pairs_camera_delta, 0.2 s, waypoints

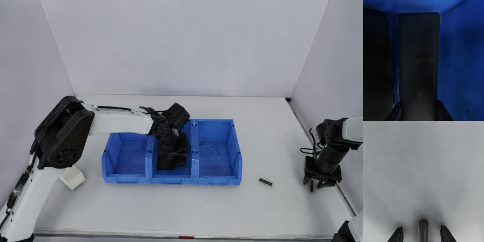R 449 214 762, -1 76 65, 91 27 -31, 41. L -4 124 832, 32 52 79, 94 -23 -23, 38. Camera 675, 0 -76 -66

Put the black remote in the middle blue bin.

R: position x=+1 y=+2 z=+0 rotation rx=+0.3 ry=-0.2 rz=+0.1 grip=-1 | L: position x=+3 y=-4 z=+4 rotation rx=-0.1 ry=+0.9 rz=-1.7 grip=-8
